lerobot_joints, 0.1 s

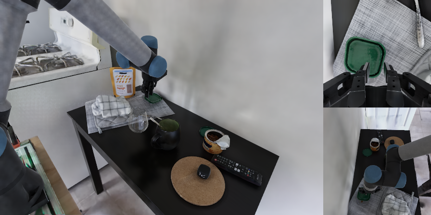R joints -180 -60 101 -138 -82 80, 636 163 86, 12 13 -98, -98 -17 -14, 27. Camera 109 -445 515, 61 58 -54, 71 -70 5
{"j1.pos": -180.4, "j2.pos": -60.0, "j3.pos": 101.3, "j4.pos": -138.0, "j5.pos": -82.2, "j6.pos": 79.9, "grip.pos": 32}

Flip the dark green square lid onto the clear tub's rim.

{"j1.pos": -187.2, "j2.pos": -61.1, "j3.pos": 107.1, "j4.pos": -146.8, "j5.pos": -68.4, "j6.pos": 58.6, "grip.pos": 32}
